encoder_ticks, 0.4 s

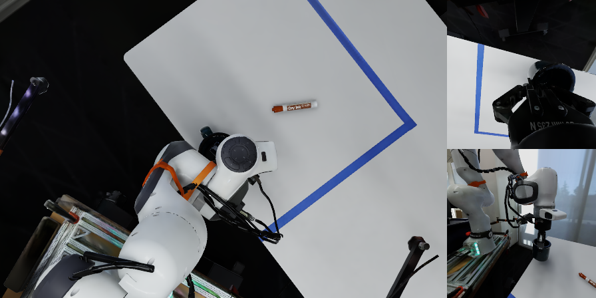R joints -5 -6 -4 -161 -2 155 2, 370 -53 116, 0 1 -100, 16 99 1, 12. Camera 264 -68 1533, 9 4 -100, 49 -87 1
1996,1974,2000,213,2030,3814,2066,12

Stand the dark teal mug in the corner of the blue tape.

1994,1973,2001,220,2020,3802,2073,0
